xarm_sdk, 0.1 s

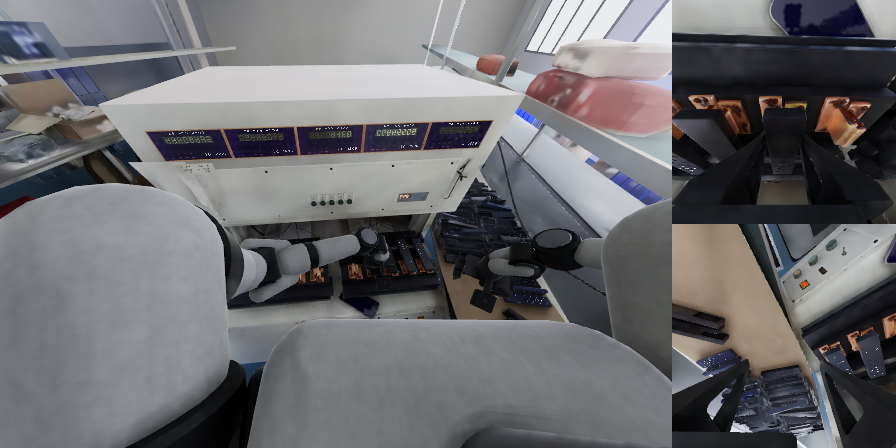R 338 -351 179, 11 -9 -99, 52 86 -2, 88. L 459 -79 92, 26 3 -97, -10 99 1, 39. Base. Camera 65 60 715, 70 0 -72, 1 -100 0
right.set_servo_cartesian([338.3, -351.2, 179.5, -178.7, 8.3, 149.0])
right.set_gripper_position(834)
left.set_servo_cartesian([459.3, -79.4, 91.7, 179.5, 15.2, -174.4])
left.set_gripper_position(371)
base.move(0.0, 0.0, 0.0)

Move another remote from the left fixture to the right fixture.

right.set_servo_cartesian([338.5, -351.3, 179.4, -178.7, 8.4, 149.0])
right.set_gripper_position(850)
left.set_servo_cartesian([457.9, -81.0, 91.3, 179.6, 15.1, -174.5])
left.set_gripper_position(528)
